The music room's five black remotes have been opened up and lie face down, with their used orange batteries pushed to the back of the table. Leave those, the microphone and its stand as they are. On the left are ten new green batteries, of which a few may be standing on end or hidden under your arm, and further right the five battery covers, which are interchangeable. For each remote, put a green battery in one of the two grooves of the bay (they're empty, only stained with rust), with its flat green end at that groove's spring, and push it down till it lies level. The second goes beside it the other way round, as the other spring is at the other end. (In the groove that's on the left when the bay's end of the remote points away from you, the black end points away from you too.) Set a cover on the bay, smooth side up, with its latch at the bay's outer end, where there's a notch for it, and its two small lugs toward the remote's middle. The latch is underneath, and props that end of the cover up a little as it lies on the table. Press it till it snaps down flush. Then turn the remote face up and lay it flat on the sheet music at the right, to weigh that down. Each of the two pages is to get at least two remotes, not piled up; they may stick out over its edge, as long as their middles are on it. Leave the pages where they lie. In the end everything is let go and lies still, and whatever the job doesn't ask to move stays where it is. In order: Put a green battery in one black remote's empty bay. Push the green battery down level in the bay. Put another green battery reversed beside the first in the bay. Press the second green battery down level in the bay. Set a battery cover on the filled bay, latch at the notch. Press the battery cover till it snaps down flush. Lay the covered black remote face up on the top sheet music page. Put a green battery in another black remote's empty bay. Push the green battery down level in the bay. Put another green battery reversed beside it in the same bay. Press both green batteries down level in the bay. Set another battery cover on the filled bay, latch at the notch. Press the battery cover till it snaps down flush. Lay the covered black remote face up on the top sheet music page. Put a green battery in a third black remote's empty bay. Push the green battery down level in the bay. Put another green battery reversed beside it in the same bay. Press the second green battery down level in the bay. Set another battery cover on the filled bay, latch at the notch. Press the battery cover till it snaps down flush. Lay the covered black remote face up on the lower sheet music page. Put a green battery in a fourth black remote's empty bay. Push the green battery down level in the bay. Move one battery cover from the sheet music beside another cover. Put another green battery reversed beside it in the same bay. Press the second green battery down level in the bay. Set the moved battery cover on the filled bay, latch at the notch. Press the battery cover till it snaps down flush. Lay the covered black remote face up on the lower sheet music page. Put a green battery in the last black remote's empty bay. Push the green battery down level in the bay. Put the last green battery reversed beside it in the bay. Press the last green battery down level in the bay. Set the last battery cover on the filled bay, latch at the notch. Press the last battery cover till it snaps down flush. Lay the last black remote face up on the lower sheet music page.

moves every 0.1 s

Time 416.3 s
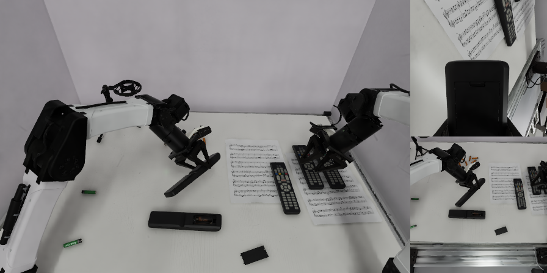C541 R573637373444583501417444502070 L500642376570566475555426461048

R447489503502501529535 L514447517495480475490
R444489503502501531511 L513445517496480474490
R444484506504502532507 L512444518498480473490
R444480509505503533500 L512442518499481473490
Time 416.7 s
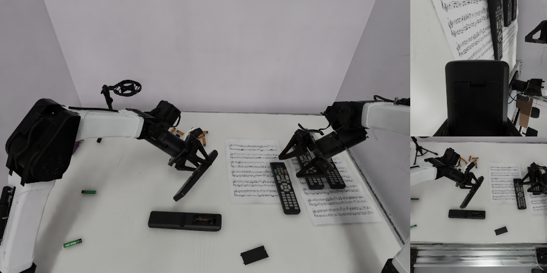C541 R558638372426567500433426504093 L501643378583554484551416482048

R444477510504503534500 L512440519501481472490
R445473512504503535500 L512438520502481471490
R445473513503503535500 L509438519503481471490
R446474513502502535500 L508436519505481470490
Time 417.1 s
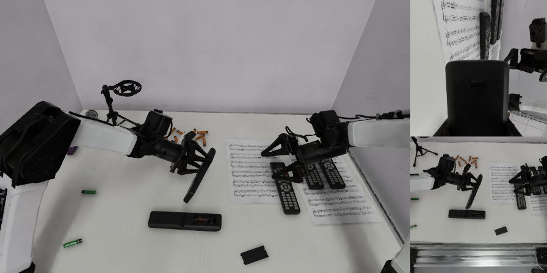C541 R543638373411545503456411509093 L502643380592539495539408499048

R447470510503501536500 L507444520505480472490
R448465509504500536500 L507453522506479473490
R447473505505499534500 L506453522507479474490
R443483499505498532500 L506456520508480475490
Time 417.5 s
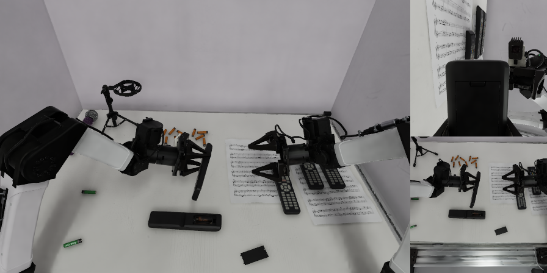C541 R531634376403523506478403510093 L502641383596524511523403507048

R445487494506498528500 L505460518508482478490
R443490492507497523500 L505462513508484480490
R445491493509499518500 L506462510509486482490
R453491496510501513500 L506462508509487483490
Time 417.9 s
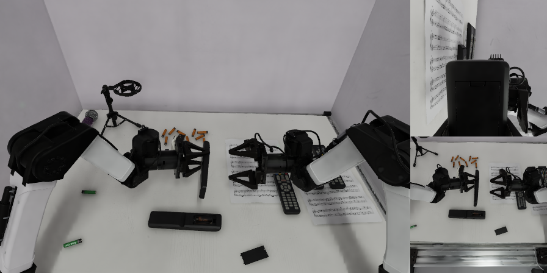C541 R515638372400508500492401511093 L502641386596514523512401509048

R469487503510503510500 L505464507508489485490
R479481511510505508500 L504466506508491488490
R483484515509505506500 L503468505508493490490
R483490511507504504500 L503469503508494491490
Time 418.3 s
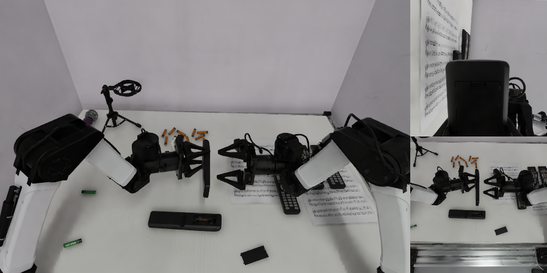C541 R508635372400503501497400506093 L502641387595510528508401508048

R484494507505503503500 L503471502507495492490
R485496505504502502500 L504473501507495492490
R487497505504502502500 L504474501507496493490
R489496507504502502500 L504473501507496492490
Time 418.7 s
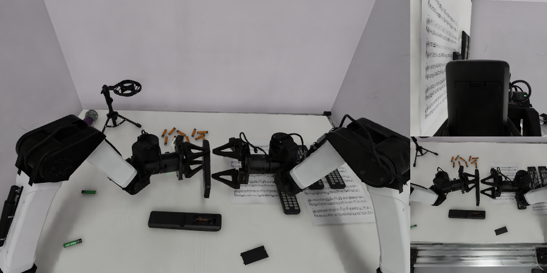C541 R504635372400503501497400504093 L502642387595509529507401507048

R489497506504502502500 L503472501507496493490
R489498504504502502500 L503470501507496492490
R491498504503502501500 L503470501507496492490
R493498504503502501500 L504469501507497492490
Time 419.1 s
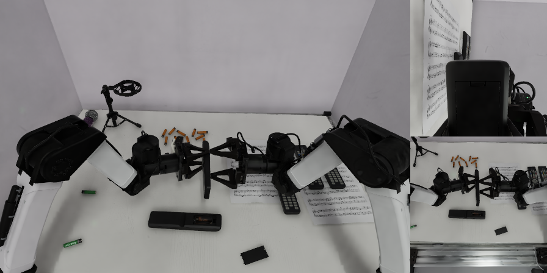C541 R503635372400502501498400504093 L502642387595509530507401507048

R494498505503502501500 L504469501507497492490
R494497505504502502500 L504469501507497493490
R495497505504502502500 L504470500507498493490
R494497504504501502500 L505472500506499494490
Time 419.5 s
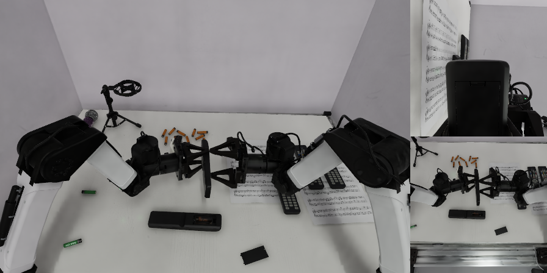C541 R503635373400502502498400504093 L502641388594508533506400506048

R494497502504501501500 L505473499505500494490
R494498501503501501500 L506475497505501495490
R494498499503500501500 L506475496505502495490
R494499498 L507475495505503495490
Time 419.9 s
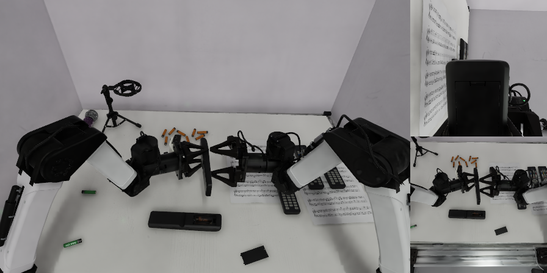C541 R503634374400502503498400503093 L501641389593507535505400505048

R494499498 L507475494505503495490
R494499498 L507475494505503495490
R494499498 L507475494505503495490
R494499498 L507476494504503495490
R494499498 L507476494504503495490
R494499498 L507476494504503495490
R494499498 L507476494504503495490
R500500500500500500500 L500500500500500500490
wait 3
R503497499501500500500
R506494498503499500500
R513497496
R519499495502499501500
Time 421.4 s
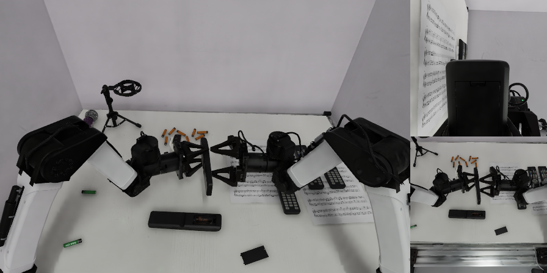C541 R503635374400503503497400503093 L502640388593506535505400505048

R518499494
R515495495502499502500 L498496502501500500490
R511491497503499502500 L497492503502500500490
R509491497503499502500 L497489502
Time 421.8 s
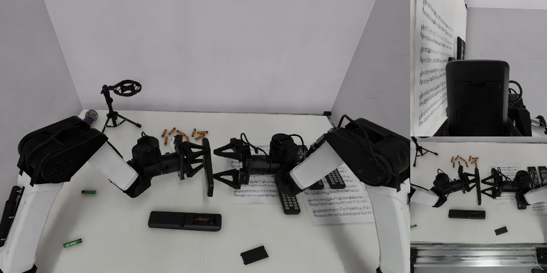C541 R505636373400503502497400504093 L503640388594506535504400505048

R509492497503499502500 L498486502503500499490
R509492497503500502500 L498484502504501499490
R508492498503500502500 L500485500503501499490
R506491498502500502500 L501486499503502498490
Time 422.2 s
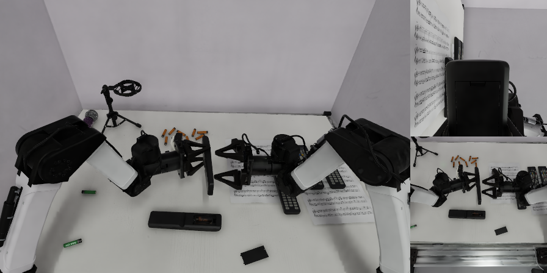C541 R507637373400503502497400503093 L503638388594504535503400504048

R505491498 L502486498503502498490
R504491499 L502487498503502498490
R503491500 L503487498502502498490
R501493500 L502488498502502498490
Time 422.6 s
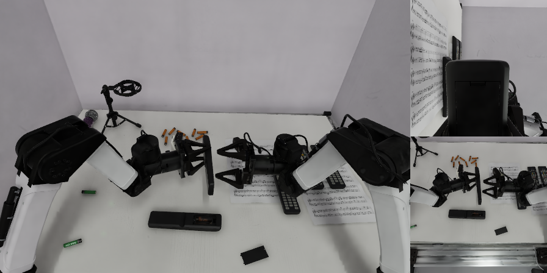C541 R508635372400501501499400501093 L503637387594503534502400503048

R500497499 L501489499
L501489500
R500503500 L501490500
R499502500 L500491500
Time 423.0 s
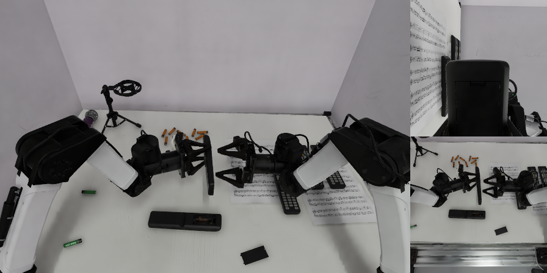C541 R508634372400501501499400501093 L503637387594502534502400502048

R499502500 L500491500
R499502500 L500492501
L500495502
L500498502
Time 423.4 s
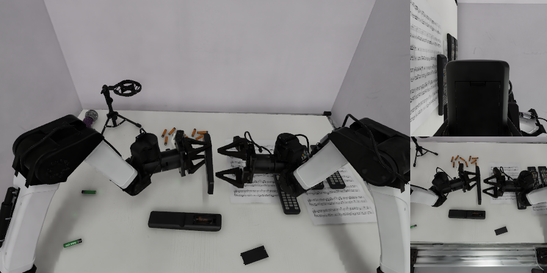C541 R508634372400501501499400501093 L504634386595501532501400501048

L500500503
L500500503
L500500503
L499501503
R500502501 L499502502
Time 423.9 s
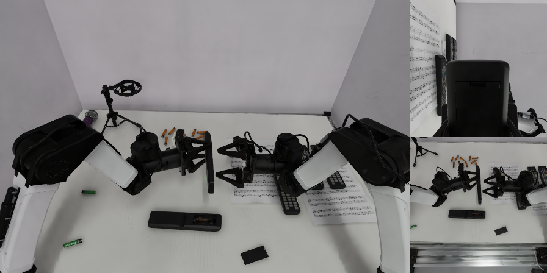C541 R508634372400501501499400501093 L504634386595500532500400501048

R500502501 L500503501
L500503500
L500503500
L500503501
R496498503501500500500 L500503500
R493495504502500501500 L500503500
R488495504 L500502500
R486494505 L500502500
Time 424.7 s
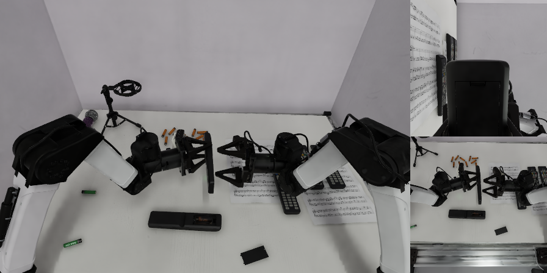C541 R507633373400500501500400500093 L504634386595501532500400501048

R484497504
R485500503500501500500
R487503503
R489507503498501499500
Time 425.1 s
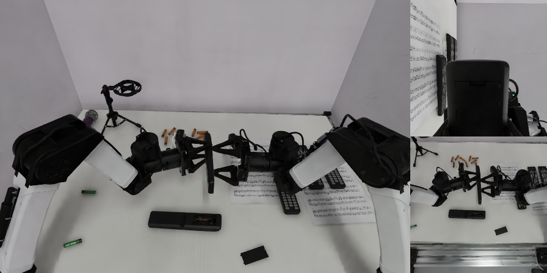C541 R504632372400500501500400500093 L504634386595501532500400501048

R489508502
R491508502
R493508503
R494507503
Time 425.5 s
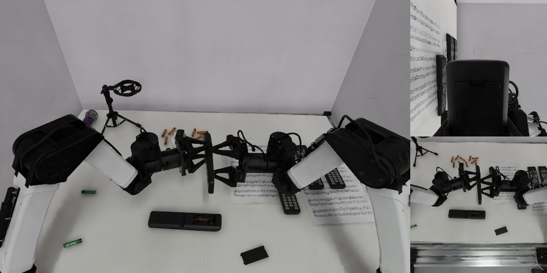C541 R502632372400500501500400500093 L504634386595501532500400501048

R495505504
R495505504
R495505504
R496505503
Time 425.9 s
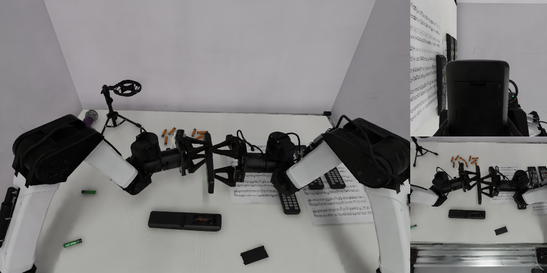C541 R502633372400500502500400500093 L504634386595501532500400501048

R498504501
hold
hold
R500499500500500499460
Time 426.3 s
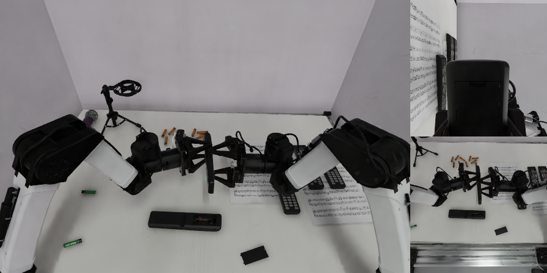C541 R501634373400501502499400501086 L504634386595501532500400501048

R500499500500500499460
R500499500500500500460
R500497500501500500482
R500496500502500501488
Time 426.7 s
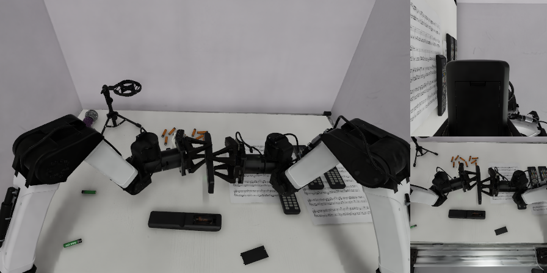C541 R501635373400502502498400503048 L504634386595501532500400501048

R500496500502500501489
R500496500502500501489
R500496500 L500501500500500501532
R500496500 L500501500500500501532
